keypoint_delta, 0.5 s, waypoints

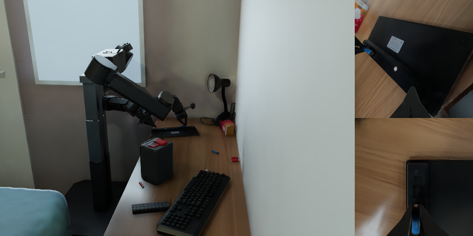R 48 757 1967, 40 92 8, 18 1 -98, 9. L -139 759 1932, 77 60 -21, -60 56 -58, 0. Camera 799, 0 34 94, 100 0 0

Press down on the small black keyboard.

R496508497498501491494501508 L499514499499503502499503502
